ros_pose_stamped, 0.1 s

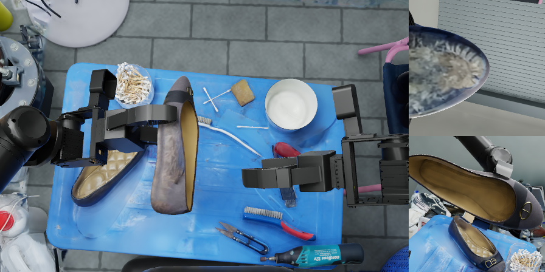R 247 -73 292, 8 90 -43, 21 -44 -87, 94. L 339 13 274, 0 -94 33, 17 33 93, 79. Camera 171 -3 1089, 17 -1 -98, -7 -100 0
right_pose: {position: {x: 0.2467, y: -0.0732, z: 0.2923}, orientation: {x: -0.843, y: -0.070, z: -0.091, w: 0.526}}
right_gripper: {position: 0.0944}
left_pose: {position: {x: 0.3393, y: 0.0130, z: 0.2744}, orientation: {x: 0.575, y: 0.050, z: -0.071, w: 0.813}}
left_gripper: {position: 0.0790}

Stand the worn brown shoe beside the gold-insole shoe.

right_pose: {position: {x: 0.2600, y: -0.0524, z: 0.3040}, orientation: {x: -0.839, y: -0.004, z: -0.062, w: 0.541}}
left_pose: {position: {x: 0.3392, y: 0.0130, z: 0.2742}, orientation: {x: 0.575, y: 0.050, z: -0.071, w: 0.813}}
left_gripper: {position: 0.0378}
